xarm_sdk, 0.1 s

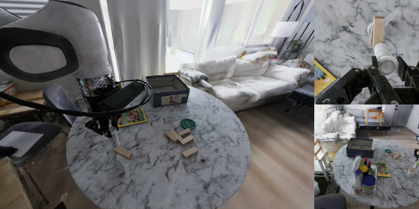R 441 -173 185, 0 -1 -100, -98 -20 0, 34. Camera 300 -466 505, 67 47 -58, 58 -82 1
arm.set_servo_cartesian([440.5, -173.4, 185.5, -179.9, -0.5, -78.7])
arm.set_gripper_position(330)

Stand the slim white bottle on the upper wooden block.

arm.set_servo_cartesian([448.4, -193.4, 178.9, -180.1, -0.1, -78.9])
arm.set_gripper_position(0)
